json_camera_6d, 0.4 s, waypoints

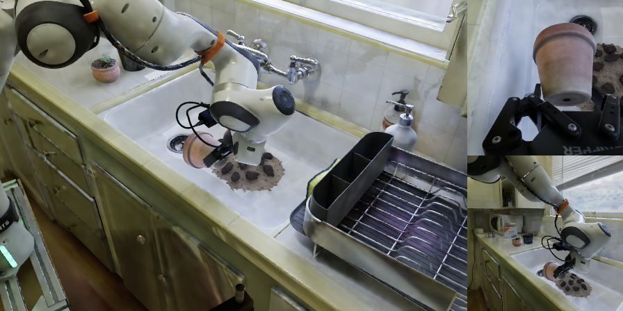R -46 4 1195, -45 36 82, 67 -47 58, 76. Camera 918, 0 -78 -63
{"arm": {"position": [-0.046, 0.004, 1.195], "rotation": [-0.589, -0.807, 0.030, 0.669, -0.467, 0.578], "gripper": 0.076}}

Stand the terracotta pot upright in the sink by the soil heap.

{"arm": {"position": [-0.065, 0.026, 1.261], "rotation": [-0.520, -0.852, -0.058, 0.686, -0.458, 0.566], "gripper": 0.035}}
